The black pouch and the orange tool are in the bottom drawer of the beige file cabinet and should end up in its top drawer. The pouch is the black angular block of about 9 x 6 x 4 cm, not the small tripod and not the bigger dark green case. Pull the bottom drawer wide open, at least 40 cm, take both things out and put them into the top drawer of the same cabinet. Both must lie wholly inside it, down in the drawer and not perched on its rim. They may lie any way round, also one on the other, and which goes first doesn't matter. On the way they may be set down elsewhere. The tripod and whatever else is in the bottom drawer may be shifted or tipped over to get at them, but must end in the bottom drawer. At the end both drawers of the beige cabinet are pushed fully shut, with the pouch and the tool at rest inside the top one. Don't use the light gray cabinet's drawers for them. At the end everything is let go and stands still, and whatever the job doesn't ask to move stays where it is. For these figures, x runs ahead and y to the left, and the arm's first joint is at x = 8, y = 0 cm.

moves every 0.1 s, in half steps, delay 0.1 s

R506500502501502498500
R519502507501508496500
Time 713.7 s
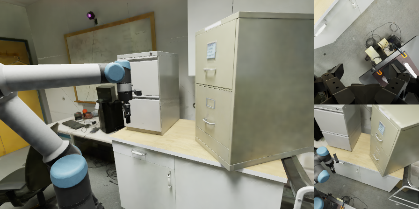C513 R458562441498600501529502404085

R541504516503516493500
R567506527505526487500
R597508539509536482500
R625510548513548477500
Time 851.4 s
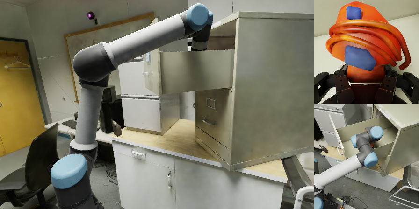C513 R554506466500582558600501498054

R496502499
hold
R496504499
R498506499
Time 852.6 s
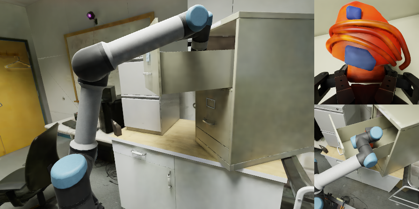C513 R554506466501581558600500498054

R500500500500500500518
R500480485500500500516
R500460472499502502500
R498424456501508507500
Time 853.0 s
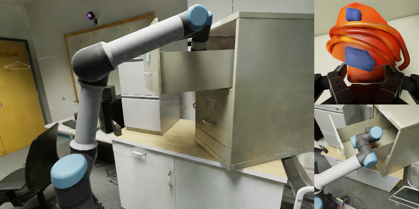C513 R554506466501581558600500498072

R496394445503514510500
R480368453507524516500
R464350466509532521500
R439348495513538520500
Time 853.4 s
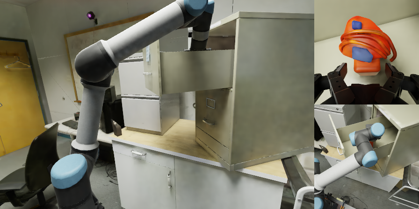C513 R553494461501581559600504493072

R418350521514542519500
R400360544516544513500
R384368557518544509500
R407402549513532505500
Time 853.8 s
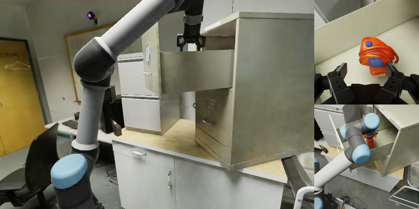C513 R545476462505578563596513477072

R397406552514530501500
R390410553516530498500
R375404553517532494500
R362398555519534490500
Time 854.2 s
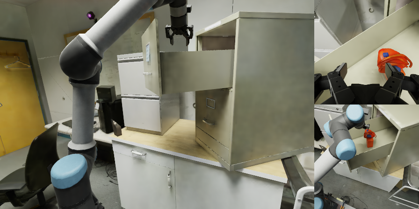C513 R533464468513574566592516464072

R389420540516526491500
R385418534517524490500
R379416527518524488500
R367406520519526484500
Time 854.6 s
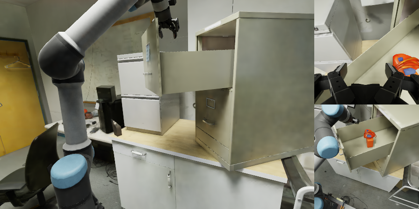C513 R518454474524569569588515454072

R354398515519528480500
R385420508515522484500
R381418502516520481500
R377416496517520479500
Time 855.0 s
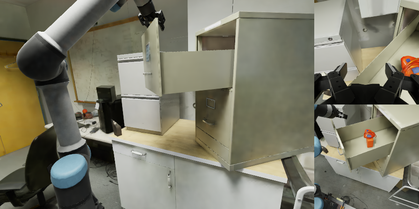C513 R503443476536562570583513446072

R364408489520522476500
R353398484521522474500
R386420484517518479500
R383418479518518477500
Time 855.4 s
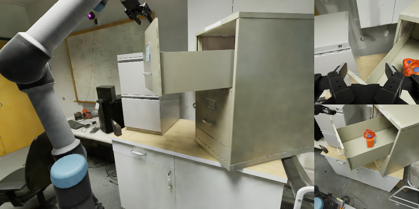C513 R488432476547553571579509440072

R379416475519518475500
R367406471520518471495
R356398466523518470495
R386420472518514477495
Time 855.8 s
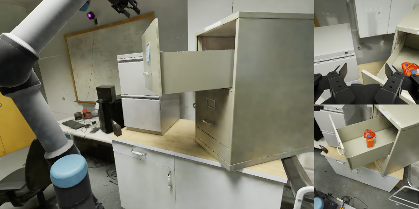C513 R473422473557542570576506435072

R384418467519514475490
R380414465521514474500
R369404461523516470500
R361396455526516467500
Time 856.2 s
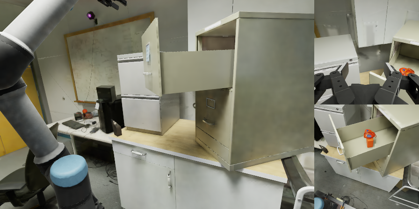C513 R459412470566530569572503431065

R392418463521512474504
R400426464520510476505
R408432467519508480505
R432450477513506484505
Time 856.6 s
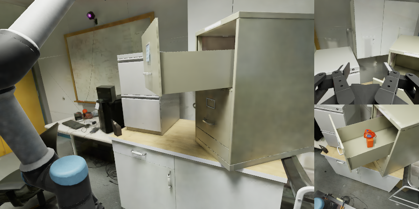C513 R445401466572516567568501427064

R453466483509504488500
R472480489505504493500
R485490494
R493496497
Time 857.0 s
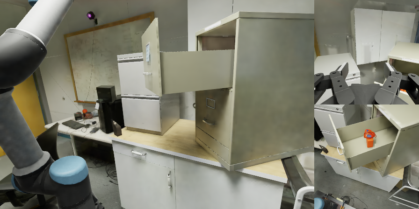C513 R438396463574509566567501425067

R496498499
hold
hold
hold
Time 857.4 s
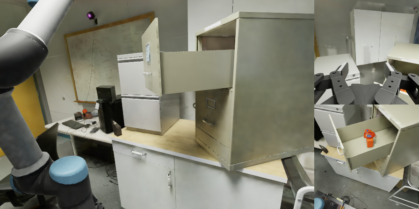C513 R437396463575508566566500425067

hold
R501510518496496499500
R501538561486492497500
R500584629470482494500
R500646705452472491500
R500632683457474494500
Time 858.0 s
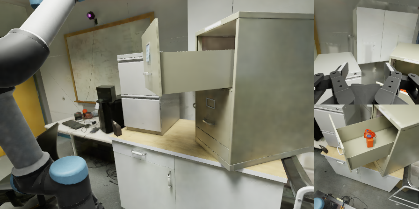C513 R437400470573510568569496427067

R501690733444464490500
R502652678457472494500
R499720728443462492500
R501678675455470495500
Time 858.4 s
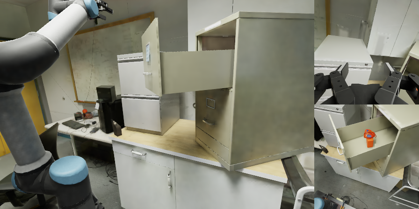C513 R437418495564522574577479440067

R497758723439456495500
R499708670452464496500
R500660625464474498500
R496736656453460498500
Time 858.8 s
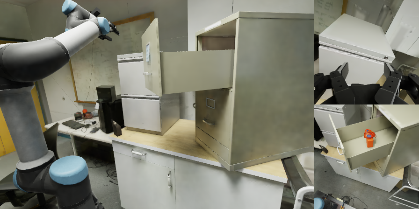C513 R436444519553537576584466458067

R497690620463468500500
R491798662445450502500
R493742626456460502500
R495688593467470502500
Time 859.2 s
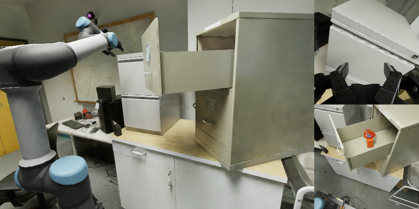C513 R435469535542551576589460478067

R488762605457456506500
R490708578467466506500
R477810594454446514500
R481750568463458511500
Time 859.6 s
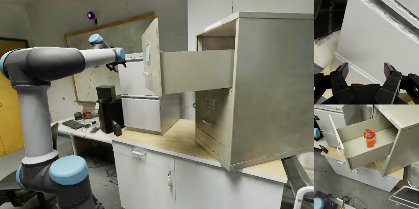C513 R433497548529563572591459500067

R469824567456444519500
R476752544468456515500
R462808535462446524500
R471736519473458519500
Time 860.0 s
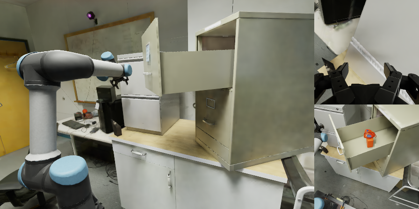C513 R430531556510576564591467525067

R457778504470450527500
R467710497478464522500
R457742485476458527500
R449748471479456530500
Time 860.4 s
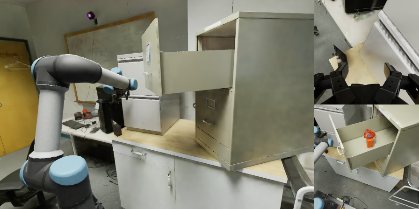C513 R425561558491583555586479546067

R459700473483464526500
R456692465484466528500
R461662463488472525500
R468630466491478522500
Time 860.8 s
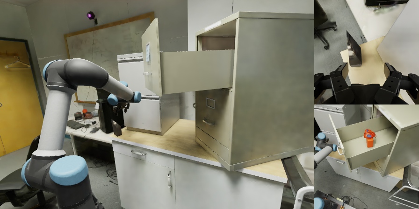C513 R419586555474585546579492560067

R478590474494484515500
R488556482496492509500
R496532490498496506500
R500518494
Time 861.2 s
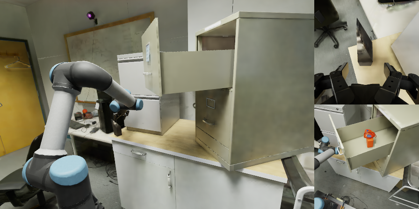C513 R416598552464584541575499567067

R501510496
R503506497
R503504497
R503504499
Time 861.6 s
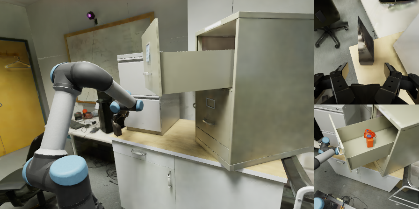C513 R416600552463584541574500567067

hold
hold
hold
hold
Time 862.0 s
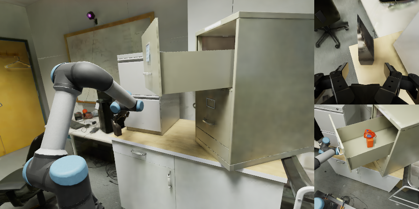C513 R416600552463584540574501567067

hold
R490522515
R464578546500496500500
R436636574
R428652579500494500500
R439624562
R456582540
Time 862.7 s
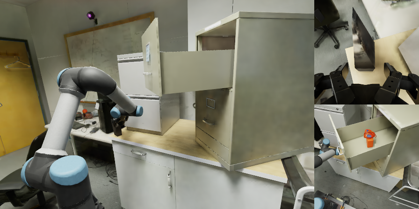C513 R411613558462584540574501568067

R474544522
R484520513
R491508507
R494502504
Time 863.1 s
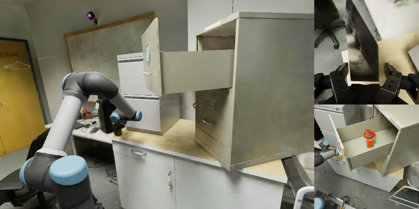C513 R407621562462584539573501568067

R497498503
R497498501
hold
hold
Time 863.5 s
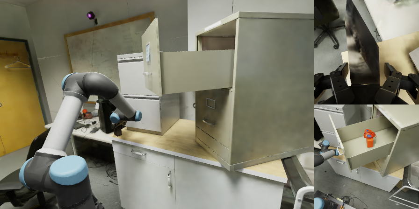C513 R406621562462584539573501569067

hold
hold
R502498501500500500460
R502498501500500500460
R502498501500500500460
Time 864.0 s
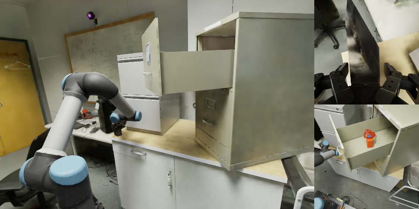C513 R406621562462584539573501569067

hold
R502498501500500500460
R500498500500500500460
R500500500500500500464
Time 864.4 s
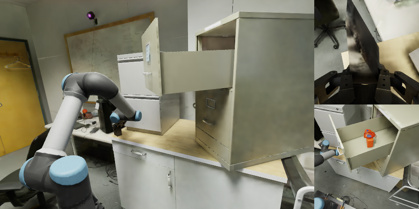C513 R406621562462584539573501569035

R501500498500500500466
R504476489500502500466
R508452480500504500466
R519422452499508502490
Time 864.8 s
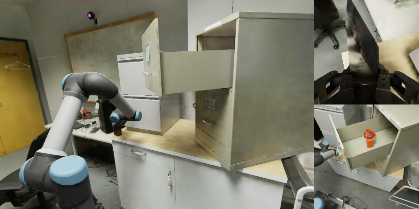C513 R406620562462584539573501569034

R531400428499512502490
R542386400499516502490
R548378381497518503490
R539406403497516501490
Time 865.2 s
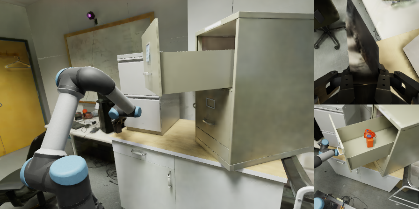C513 R410609555463584541575501566034

R542408394497516503490
R545408387497518503490
R551400372497520503490
R557394359497522503490
